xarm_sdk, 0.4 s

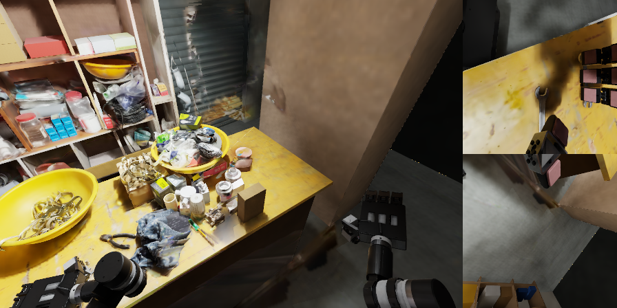R 516 -474 145, 76 18 -62, 19 -98 -6, 117, tips -37 85 167, 68 210 227, 66 239 202, 64 257 170. L 383 510 30, 73 50 -46, 68 -60 42, 73, tips -24 -98 157, -8 -171 180, -13 -191 153, -14 -211 125. Base. Camera 112 -4 816, 78 -2 -62, -3 -100 0
right.set_servo_cartesian([516.4, -473.8, 145.0, -174.2, -51.4, 6.2])
right.set_gripper_position(850)
right.move_thumb(-36.8, 84.6, 167.4)
right.move_index(68.4, 210.3, 226.9)
right.move_middle(66.2, 238.5, 202.4)
right.move_ring(64.2, 257.3, 169.9)
left.set_servo_cartesian([382.8, 509.8, 29.8, 137.6, -51.1, 84.3])
left.set_gripper_position(510)
left.move_thumb(-24.4, -97.6, 157.2)
left.move_index(-7.9, -170.9, 179.5)
left.move_middle(-13.1, -190.7, 152.6)
left.move_ring(-13.8, -211.0, 125.4)
base.move(0.0, 0.0, 0.0)

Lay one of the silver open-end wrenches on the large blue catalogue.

right.set_servo_cartesian([516.6, -473.6, 144.9, -174.2, -51.4, 6.2])
right.move_thumb(-37.3, 84.7, 166.7)
right.move_index(67.9, 210.2, 226.8)
right.move_middle(65.7, 238.4, 202.4)
right.move_ring(63.6, 257.2, 169.9)
left.set_servo_cartesian([374.2, 527.4, 29.9, 137.5, -50.9, 79.4])
left.set_gripper_position(507)
left.move_thumb(-24.1, -97.8, 157.1)
left.move_index(-7.9, -170.8, 179.4)
left.move_middle(-12.2, -190.2, 152.1)
left.move_ring(-13.6, -210.5, 125.1)
